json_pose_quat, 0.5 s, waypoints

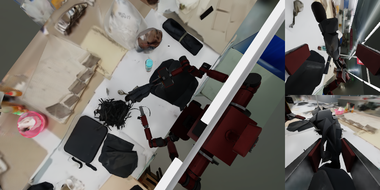R 544 -58 290, 45 78 -43, 87 -50 0, 31. L 515 193 312, 75 -61 -27, 21 -17 96, 91. Camera 551 125 1290, 2 -4 -100, -82 -57 0
{"right": {"position": [0.544, -0.058, 0.290], "rotation": [0.268, -0.733, -0.423, -0.461], "gripper": 0.031}, "left": {"position": [0.515, 0.193, 0.312], "rotation": [0.547, 0.719, 0.341, 0.261], "gripper": 0.091}}

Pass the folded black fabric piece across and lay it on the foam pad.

{"right": {"gripper": 0.000}, "left": {"position": [0.540, 0.118, 0.290], "rotation": [0.558, 0.624, 0.426, 0.342], "gripper": 0.092}}
